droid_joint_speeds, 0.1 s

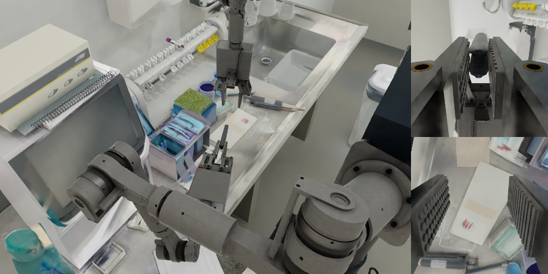R joints -3 80 30 -71 83 99 -39, 422 -63 242, 0 -1 -100, 93 37 0, 41. L joints 1 72 72 -111 75 96 20, 362 83 203, 37 -93 -1, 93 37 0, 13. Camera 15 649 961, 39 -55 -73, -82 -58 0

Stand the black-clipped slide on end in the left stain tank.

[-0.01, -0.13, 0.01, -0.10, 0.04, 0.02, -0.03, 0.48, -0.04, 0.02, 0.06, 0.02, 0.08, -0.03, -0.02, 0.89]
